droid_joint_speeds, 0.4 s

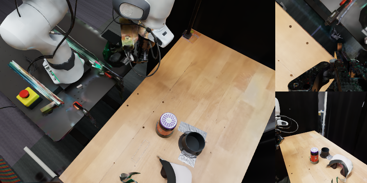R joints 13 -13 26 -153 4 129 -14, 279 213 168, -13 -16 -98, -74 67 -1, 7. Camera 591 -141 795, -30 34 -89, 75 67 0

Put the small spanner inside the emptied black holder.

[-0.21, 0.54, -0.19, 0.65, -0.23, 0.00, 0.14, 1.00]
